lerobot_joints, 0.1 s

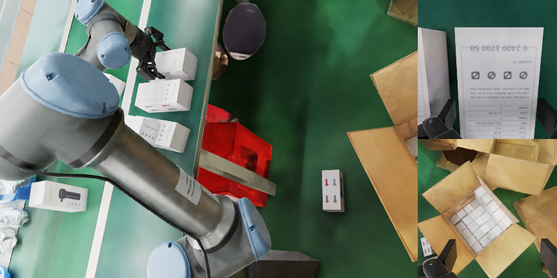R joints -72 -53 -113 -78 82 14, 368 -309 1148, 46 0 -89, 2 -100 1, 88. L joints -39 -116 -100 -55 90 -54, 485 631 794, -1 0 -100, 97 24 -1, 88. Camera 205 -175 1584, 10 57 -81, 34 -79 -51
{"right_j1.pos": -72.1, "right_j2.pos": -53.2, "right_j3.pos": -112.7, "right_j4.pos": -77.7, "right_j5.pos": 82.0, "right_j6.pos": 13.8, "right_grip.pos": 100, "left_j1.pos": -39.4, "left_j2.pos": -115.8, "left_j3.pos": -99.6, "left_j4.pos": -54.9, "left_j5.pos": 90.4, "left_j6.pos": -54.3, "left_grip.pos": 100}

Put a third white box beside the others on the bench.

{"right_j1.pos": -72.1, "right_j2.pos": -53.2, "right_j3.pos": -112.7, "right_j4.pos": -77.7, "right_j5.pos": 82.0, "right_j6.pos": 13.8, "right_grip.pos": 100, "left_j1.pos": -39.4, "left_j2.pos": -115.0, "left_j3.pos": -99.0, "left_j4.pos": -56.2, "left_j5.pos": 90.4, "left_j6.pos": -54.3, "left_grip.pos": 100}
